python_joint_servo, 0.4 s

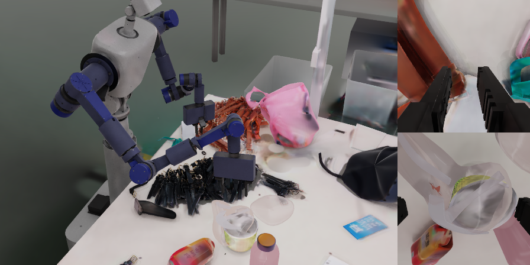R joints -23 76 61 -80 22 116 -68, 596 -308 174, 12 -18 -98, 99 3 11, 82. L joints 50 96 -37 -109 -18 125 -18, 284 155 76, 0 -2 -100, -71 -70 1, 18. Camera 903 -1535 1301, -28 77 -56, 94 34 0
right.servo_j([-0.402, 1.323, 1.058, -1.393, 0.381, 2.028, -1.187])
right.gripper.move(0.082)
left.servo_j([0.876, 1.684, -0.641, -1.899, -0.317, 2.186, -0.309])
left.gripper.move(0.018)

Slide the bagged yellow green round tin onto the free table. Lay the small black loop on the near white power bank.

right.servo_j([-0.568, 1.259, 1.316, -1.668, 0.496, 2.091, -0.881])
left.servo_j([0.854, 1.716, -0.628, -1.829, -0.294, 2.124, -0.404])
left.gripper.move(0.028)
